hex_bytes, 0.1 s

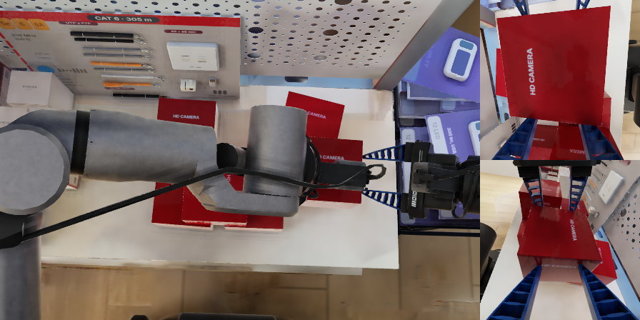R 214 829 139, -86 49 16, 8 -18 98, 51. L 88 822 144, 21 97 15, -7 17 -98, 51. Camera 994, 0 98 19, 100 0 0

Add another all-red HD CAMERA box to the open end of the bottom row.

7EF7BF7F98098017FB81080C84080C8058007F181F
